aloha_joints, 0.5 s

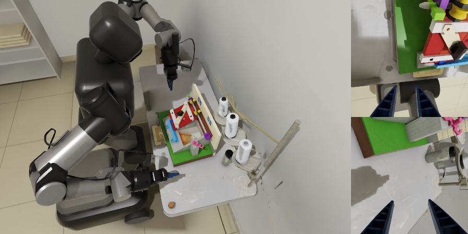R joints 59 -44 4 -126 149 6 14, 191 -314 112, 81 16 -56, 58 -20 79, 49. L joints -81 80 -76 -127 99 62 24, 278 151 228, -2 -24 -97, 6 -97 24, 25. Camera 115 -677 1085, 14 58 -80, 97 -23 0
[-1.406, 1.404, -1.334, -2.214, 1.721, 1.091, 0.416, 0.25, 1.037, -0.773, 0.079, -2.197, 2.603, 0.104, 0.252, 0.48]

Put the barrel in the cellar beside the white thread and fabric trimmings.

[-1.406, 1.404, -1.334, -2.214, 1.721, 1.091, 0.416, 0.25, 0.935, -1.029, 0.346, -1.713, 2.466, 0.794, 0.857, 0.49]
